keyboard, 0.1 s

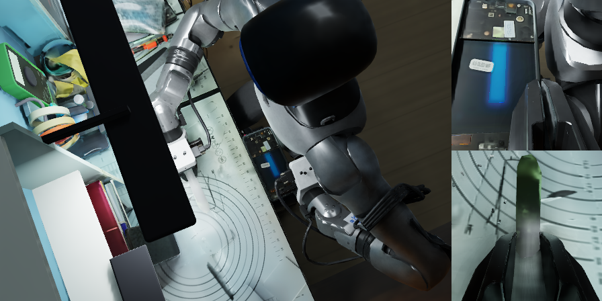R -78 869 130, 31 68 -66, -90 -1 -44, 18. L 142 877 151, -32 63 70, 91 1 41, 2. Camera 879, 0 98 21, 100 0 0

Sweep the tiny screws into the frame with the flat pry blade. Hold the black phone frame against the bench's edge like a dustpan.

R> x18 L> a1 x2
